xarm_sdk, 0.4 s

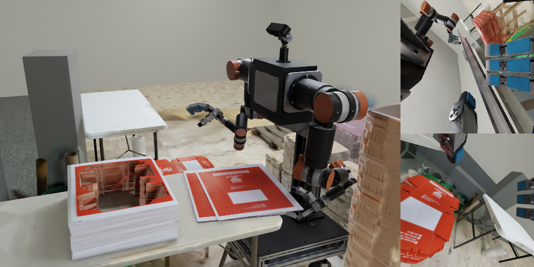R 284 -479 135, 79 0 -61, 1 100 2, 142, tips -102 -34 149, -164 -201 127, -135 -219 125, -105 -237 123. L 111 305 8, 37 -69 62, 43 -47 -77, 38, tips -100 64 136, -99 115 135, -73 132 134, -43 140 126. Camera 1035 1614 867, -32 -88 -34, -94 34 0
right.set_servo_cartesian([284.2, -478.5, 134.9, 178.3, 52.5, 178.1])
right.set_gripper_position(847)
right.move_thumb(-101.6, -33.6, 149.5)
right.move_index(-163.8, -200.6, 127.0)
right.move_middle(-134.6, -218.7, 124.8)
right.move_ring(-105.3, -236.9, 122.7)
left.set_servo_cartesian([110.7, 304.6, 7.9, -51.1, 7.0, -145.9])
left.set_gripper_position(224)
left.move_thumb(-100.2, 64.3, 136.3)
left.move_index(-99.2, 115.5, 135.2)
left.move_middle(-73.0, 131.6, 133.7)
left.move_ring(-42.8, 140.1, 125.8)

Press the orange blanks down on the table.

right.move_ring(-105.3, -236.8, 122.8)
left.set_servo_cartesian([144.9, 300.4, 8.6, -50.9, 7.2, -146.0])
left.set_gripper_position(227)
left.move_thumb(-100.1, 64.3, 136.4)
left.move_index(-98.8, 114.9, 134.9)
left.move_middle(-72.5, 130.9, 133.4)
left.move_ring(-42.5, 139.6, 125.5)
